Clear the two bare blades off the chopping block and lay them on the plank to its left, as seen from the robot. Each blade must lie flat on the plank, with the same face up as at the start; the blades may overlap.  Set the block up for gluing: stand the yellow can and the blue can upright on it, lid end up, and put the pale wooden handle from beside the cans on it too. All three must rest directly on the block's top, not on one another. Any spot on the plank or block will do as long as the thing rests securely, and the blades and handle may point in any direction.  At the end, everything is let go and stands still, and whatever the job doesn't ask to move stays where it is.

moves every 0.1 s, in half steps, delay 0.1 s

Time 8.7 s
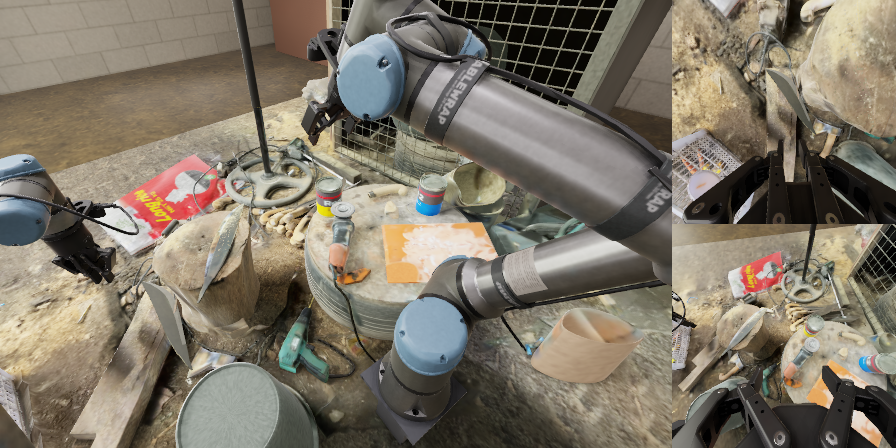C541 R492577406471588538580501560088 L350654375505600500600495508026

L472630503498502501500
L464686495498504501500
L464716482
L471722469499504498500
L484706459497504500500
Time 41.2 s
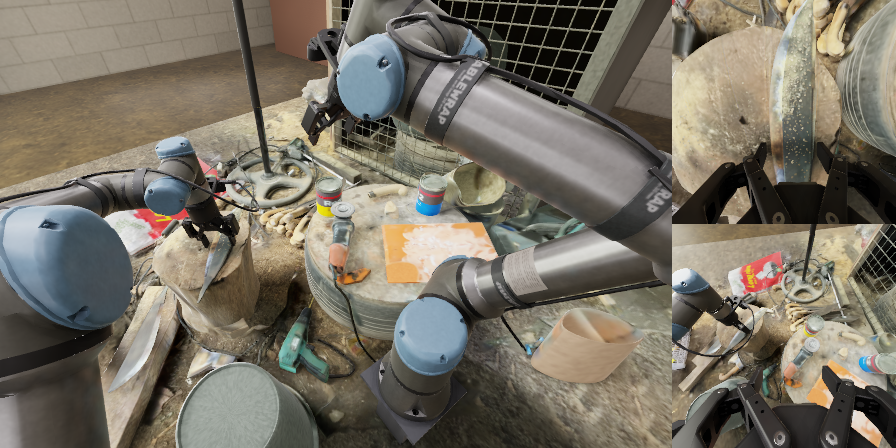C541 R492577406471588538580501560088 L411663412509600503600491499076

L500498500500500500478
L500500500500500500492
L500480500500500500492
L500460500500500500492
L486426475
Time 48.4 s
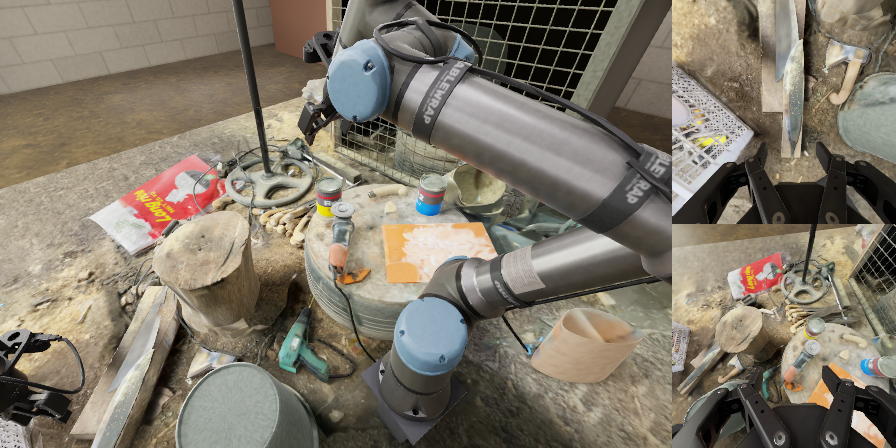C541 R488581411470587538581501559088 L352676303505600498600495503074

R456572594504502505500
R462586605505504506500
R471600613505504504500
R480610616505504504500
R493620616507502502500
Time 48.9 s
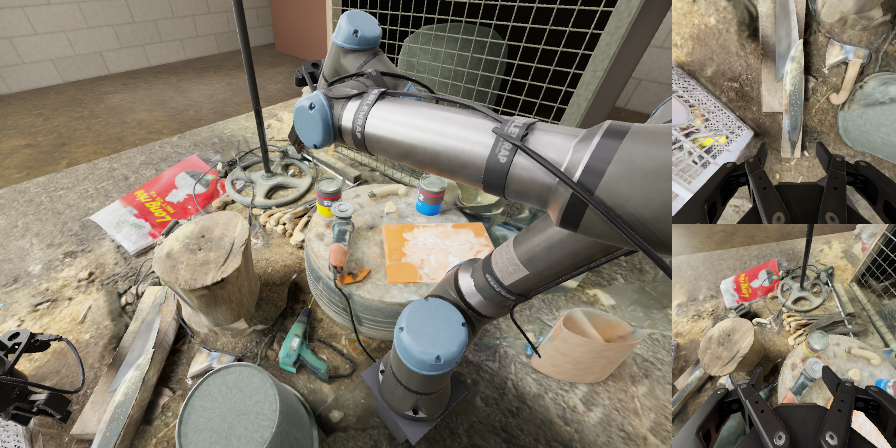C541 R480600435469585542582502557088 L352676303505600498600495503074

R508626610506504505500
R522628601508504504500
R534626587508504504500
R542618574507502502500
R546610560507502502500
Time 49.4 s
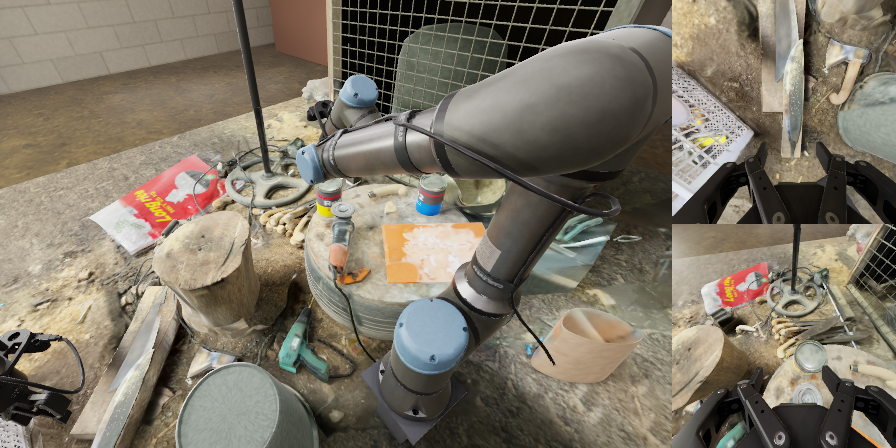C541 R485628457467581548583501555088 L352676303505600498600495503074

R545596549506502501500
R541580534506502501500
R533558523
R521538511
R509516506
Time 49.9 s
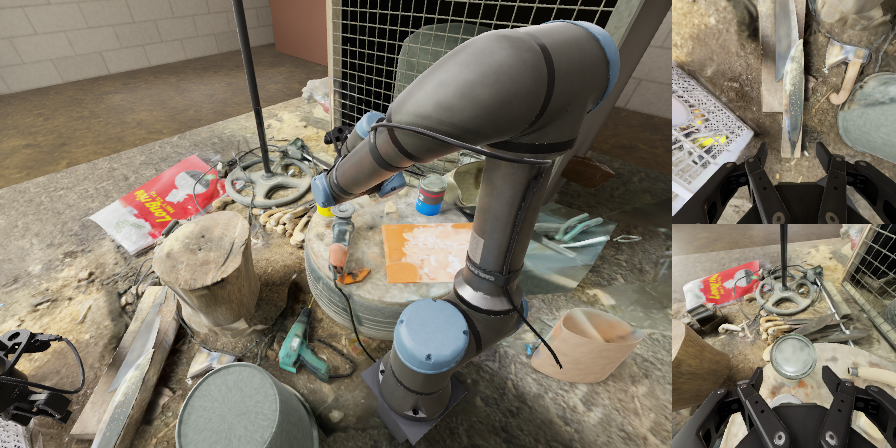C541 R493644465467579551584500554088 L352676303505600498600495503074

R503506500
hold
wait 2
R500512503501502502500
R498524504
R498534504
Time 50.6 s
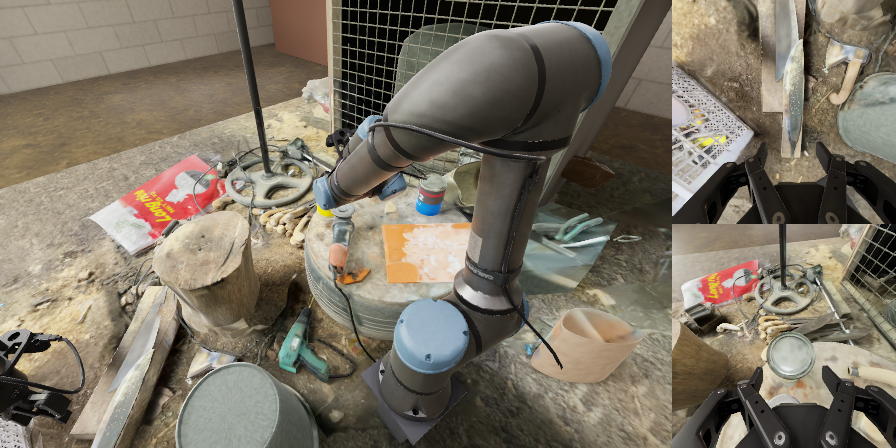C541 R493646465467579552584500554088 L352676303505600498600495503074

R497534502
R497534502
R497524502
R497524502
R497526502
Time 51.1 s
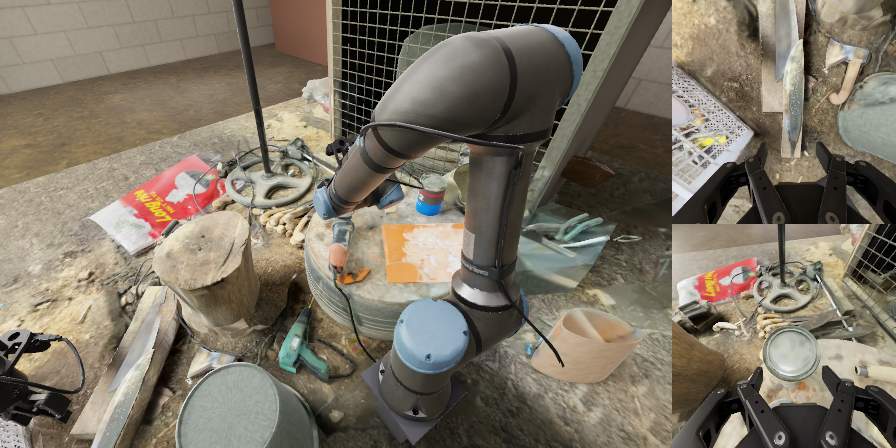C541 R493652466467579552585500553088 L352676303505600498600495503074

R497534502
R498534504
R498534504
R497526502
R491512512
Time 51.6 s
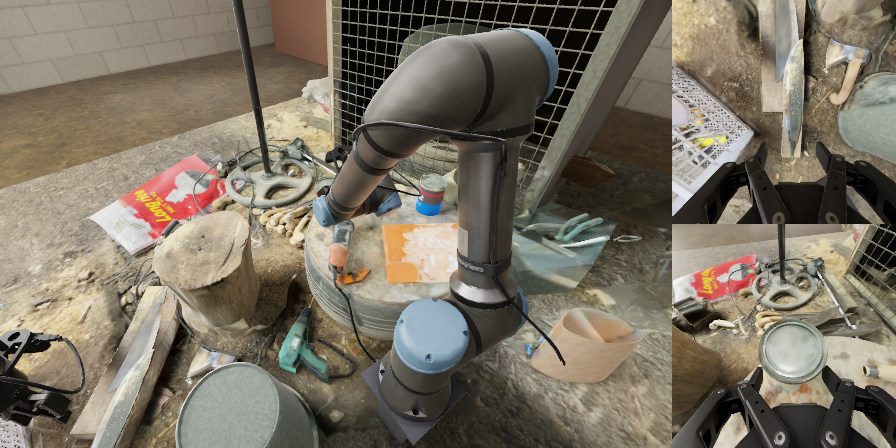C541 R492659466467579552584500553088 L352676303505600498600495503074

R486502521
R485498524
R491500512502500499460
R495500504502500499460
R498500501502500499460
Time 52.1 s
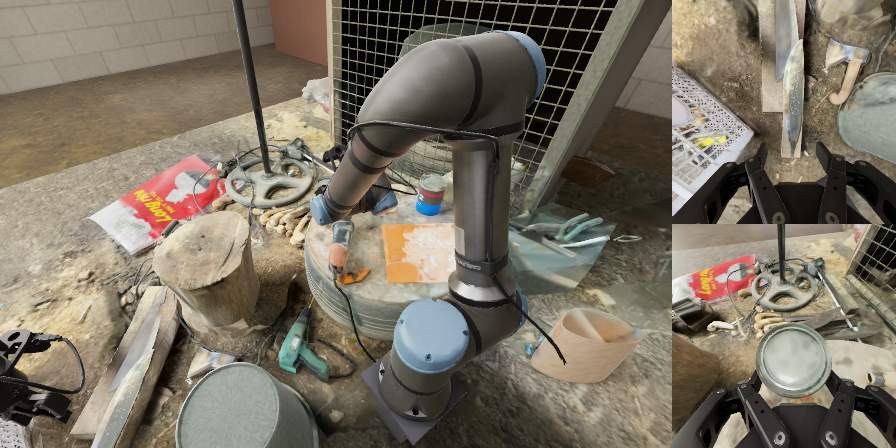C541 R490660470467578553585500553088 L352676303505600498600495503074

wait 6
R500494500
R500486500
R500462500
R498438501
R478406491
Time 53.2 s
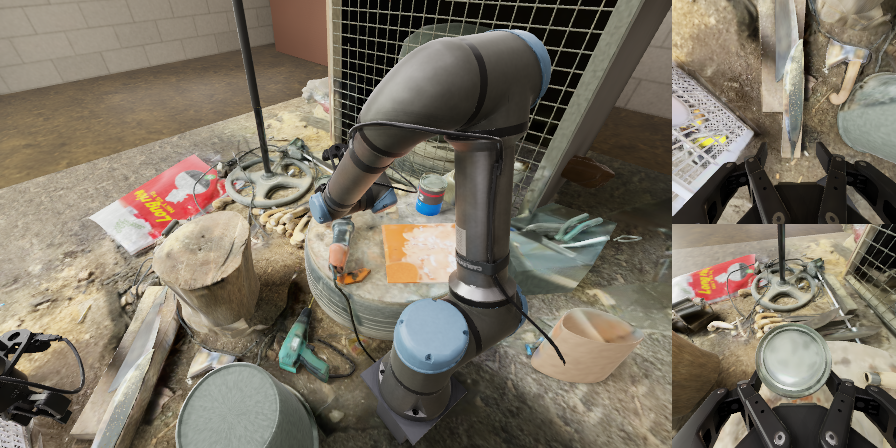C541 R490657469468579552585500553088 L352676303505600498600495503074

R459390479
R428392462500490500490
R415410452502480499490
R402424444502476499490
R402422444502480499490
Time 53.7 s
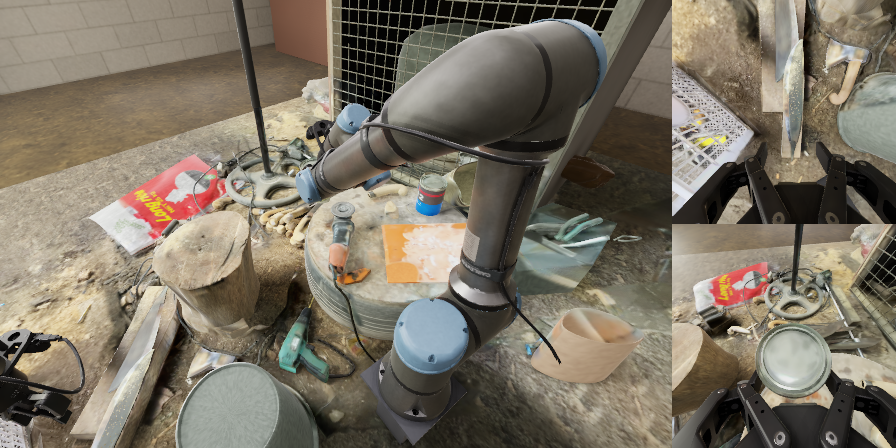C541 R476635461464579549579499561088 L352676303505600498600495503074

R436446466502490499490
R472472486
R501496502
hold
hold
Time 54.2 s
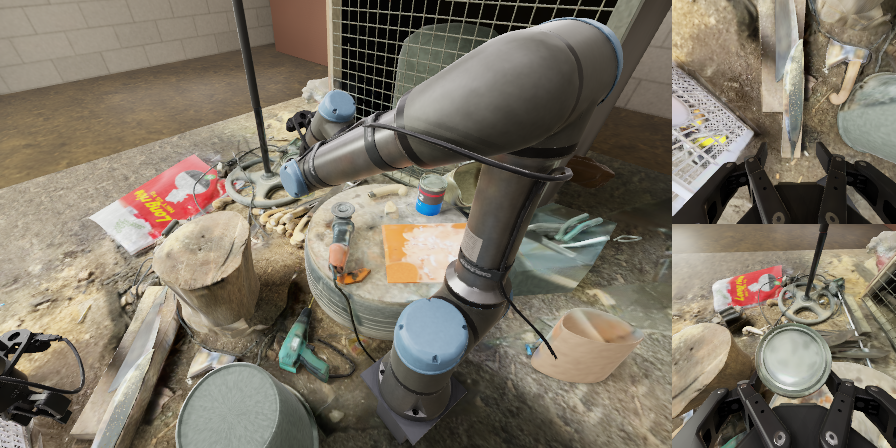C541 R468629457462579548576498565088 L352676303505600498600495503074

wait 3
R479502496500498500490
R424510483499490498490
R346522457499480498490
R276532425498472497490
R233542385499468496490
R319528415499478496490
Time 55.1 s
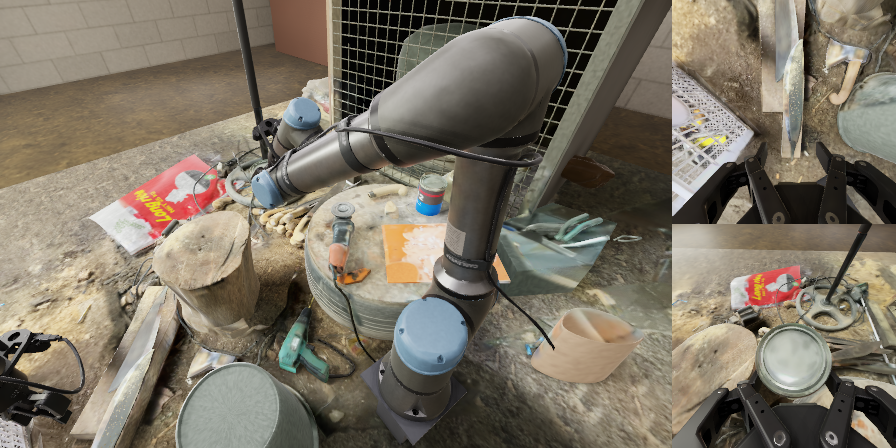C541 R433633445456580541566497575088 L352676303505600498600495503074

R319534392499476496490
R315536370502476496490
R330534376500478497490
R364532382503482498490
R390526393502484499490
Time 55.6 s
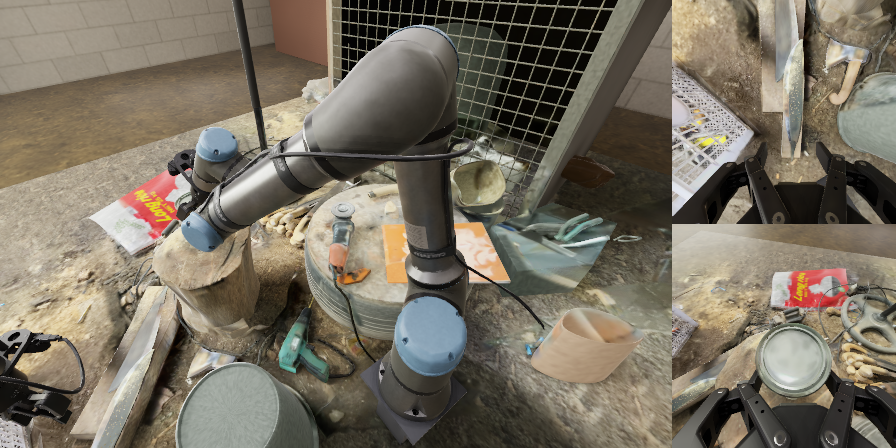C541 R398640421453581534553495585087 L352676303505600498600495503074

R382526382502482499490
R450514448499492498490
R487504487
hold
hold
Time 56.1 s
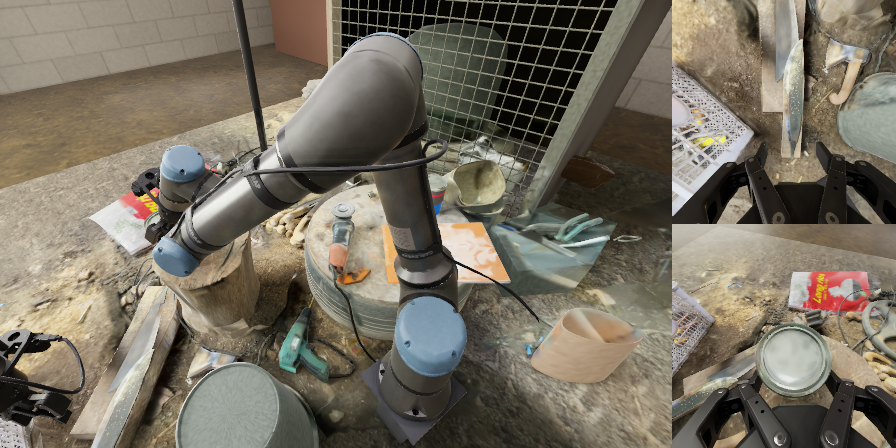C541 R384643406451582530546495589087 L352676303505600498600495503074

hold
R498502501
R498504501
R498504501
R500506500
R500506500
R500506500
R500508500
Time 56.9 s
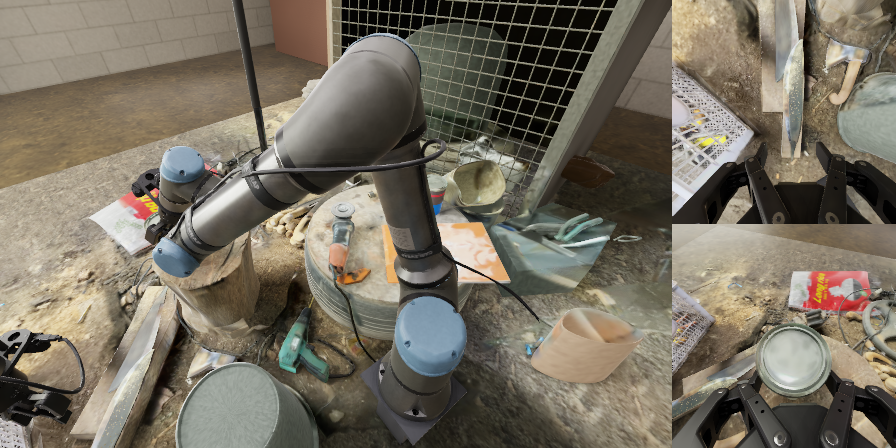C541 R383644406451582530546495589087 L352676303505600498600495503074

R502508499
R502508499
R502506499
R500506500
R500506500
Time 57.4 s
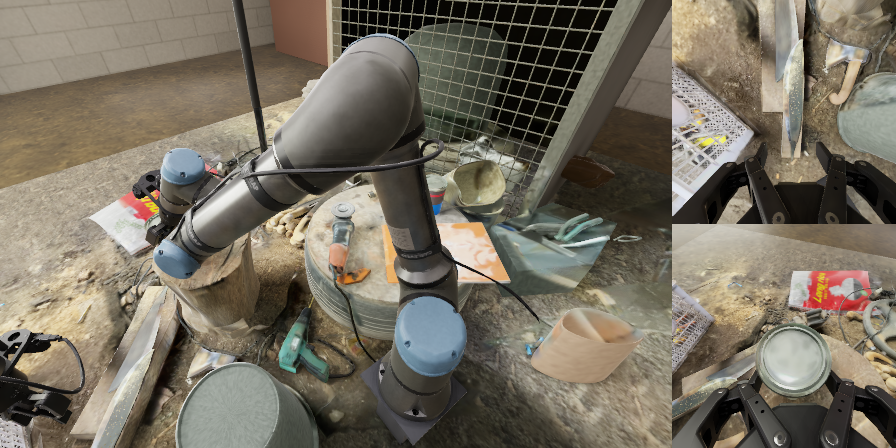C541 R383645406451582530546495589087 L352676303505600498600495503074

R500508500
R501508502
R501508502
R500506500
R502508499
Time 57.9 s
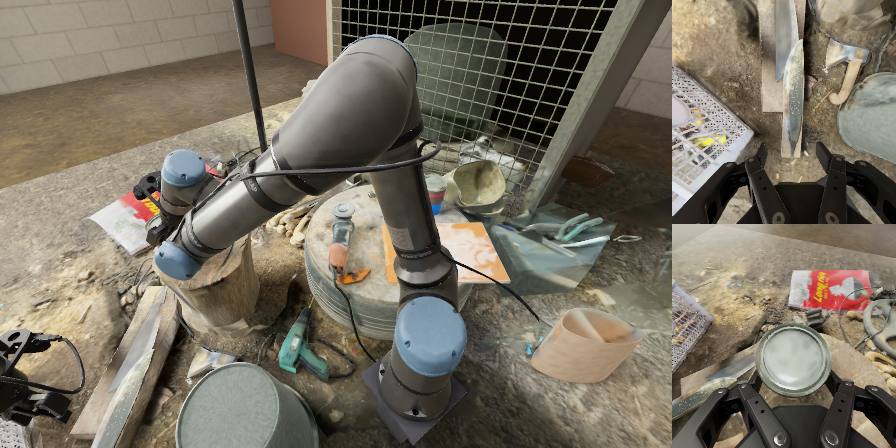C541 R383646406451581530546495589087 L352676303505600498600495503074

R502506499
R502508499
R502510499
R502510499
R500500500
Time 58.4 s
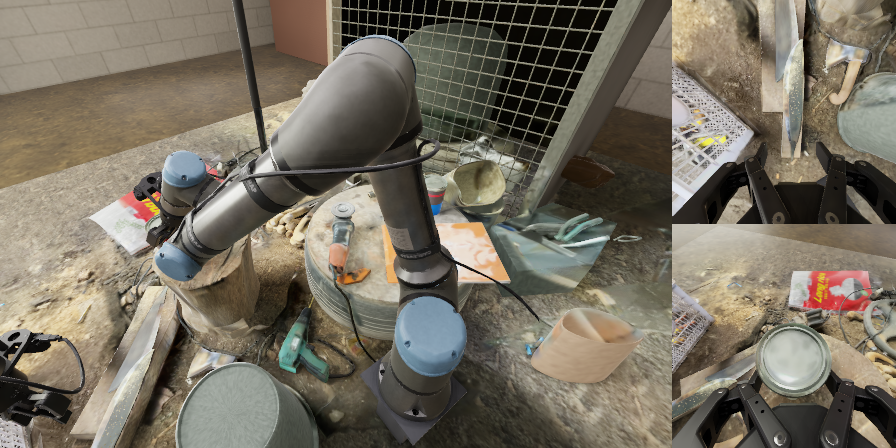C541 R383646406450581530546495589087 L352676303505600498600495503074

hold
R502498499
hold
hold
hold
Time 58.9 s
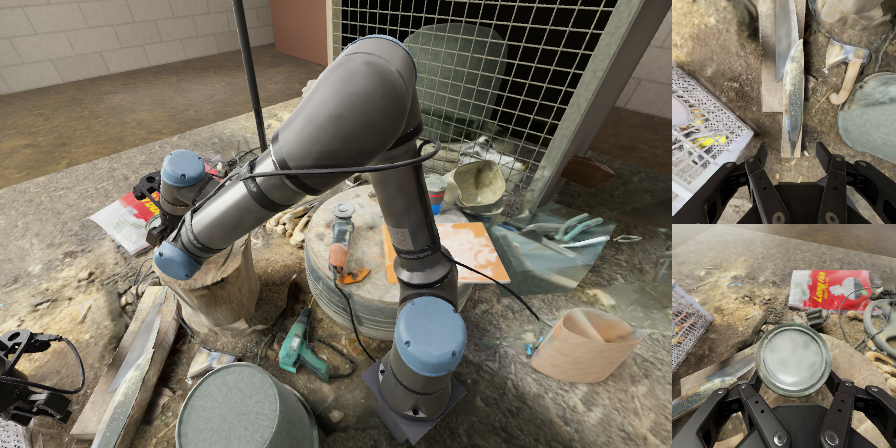C541 R383646406451582530546495589087 L352676303505600498600495503074

R500500500501500502514
hold
hold
R500498500
R516486491
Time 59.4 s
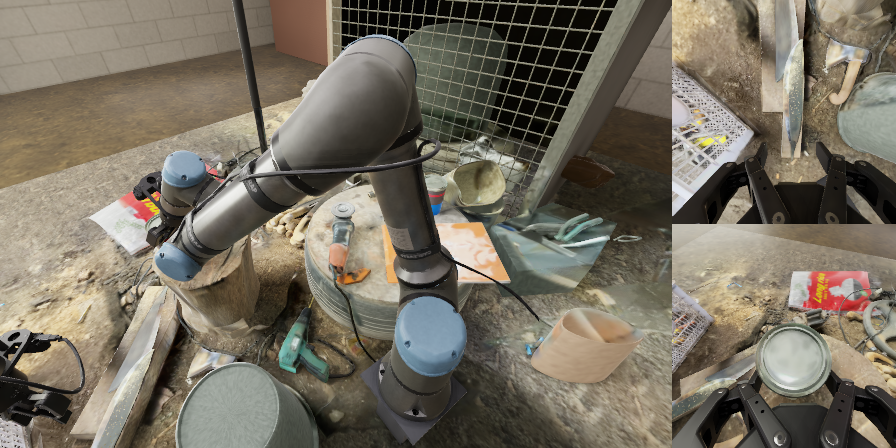C541 R383646406450581531546495589087 L352676303505600498600495503074

R529474483
R547442472
R550418469
R555392486
R558388506
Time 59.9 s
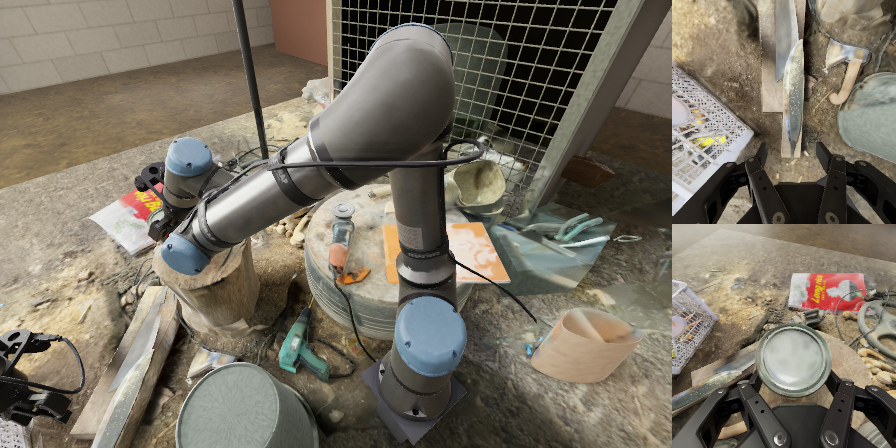C541 R392632401450581531546495589087 L352676303505600498600495503074

R538426514
R516464508
hold
hold
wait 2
R498504501500500500460
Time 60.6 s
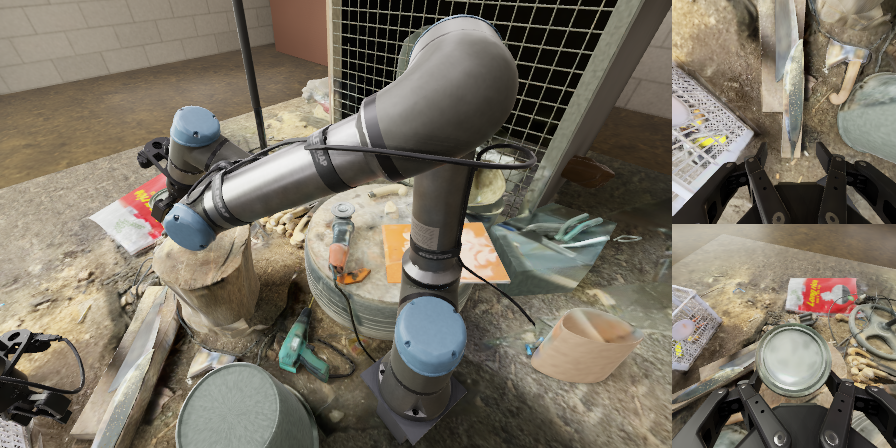C541 R397623403450581531546495589087 L352676303505600498600495503074

R497504500500500500460
R496504501500500500460
R496504501
R496504501
R496504501
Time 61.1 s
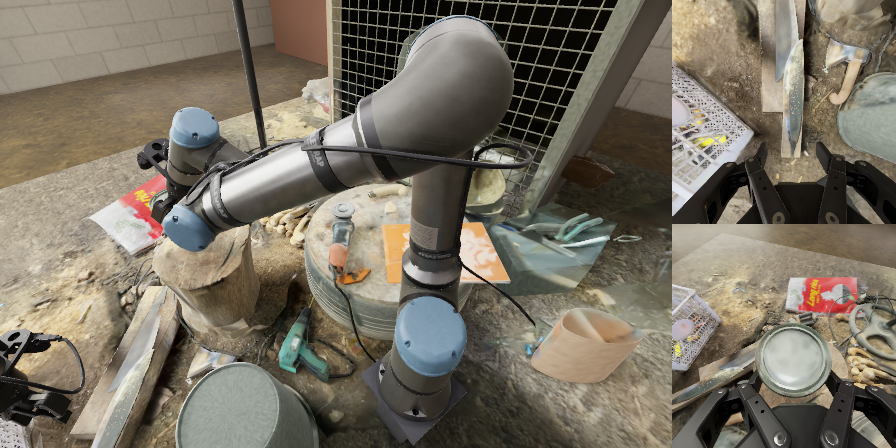C541 R396624403450581531546495589087 L352676303505600498600495503074

R496504501
R496504501
R497504500
R497504500
R497504500
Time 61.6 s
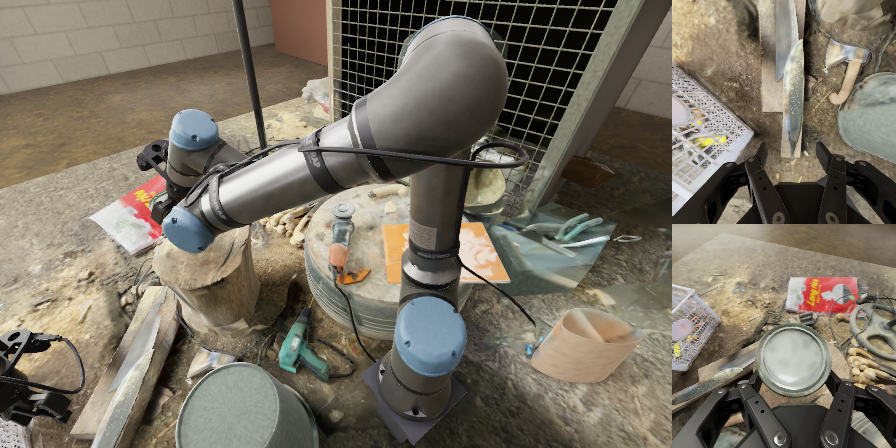C541 R396625403450581531546495589087 L352676303505600498600495503074

R497506500
R496506501
R496506501
R496506501
R497504500
